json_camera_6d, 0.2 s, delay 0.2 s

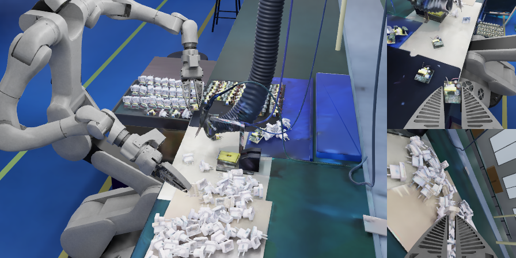R -25 185 1682, 79 61 -5, 29 -44 -85, 15. L 1 -109 2311, 6 99 -9, -99 5 -14, 38. Camera 1066, 0 -88 -48
{"right": {"position": [-0.025, 0.185, 1.682], "rotation": [0.535, -0.660, 0.527, 0.287, -0.445, -0.849], "gripper": 0.015}, "left": {"position": [0.001, -0.109, 2.311], "rotation": [0.130, -0.097, -0.987, -0.990, 0.050, -0.136], "gripper": 0.038}}

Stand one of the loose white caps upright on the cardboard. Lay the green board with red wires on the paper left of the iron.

{"right": {"position": [-0.040, 0.191, 1.672], "rotation": [0.421, -0.545, 0.725, 0.505, -0.524, -0.686], "gripper": 0.000}, "left": {"position": [0.003, -0.092, 2.263], "rotation": [0.056, -0.092, -0.994, -0.998, 0.020, -0.058], "gripper": 0.026}}
